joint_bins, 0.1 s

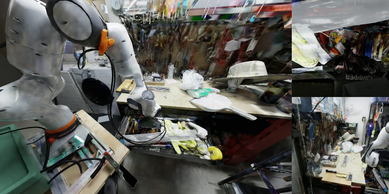R joints -43 35 10 -135 42 175 -106, 389 -277 -157, 14 8 -99, -47 88 0, 21. Camera 30 -523 442, 64 49 -59, 59 -81 -2

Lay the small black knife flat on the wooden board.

128 123 127 125 128 126 128 1
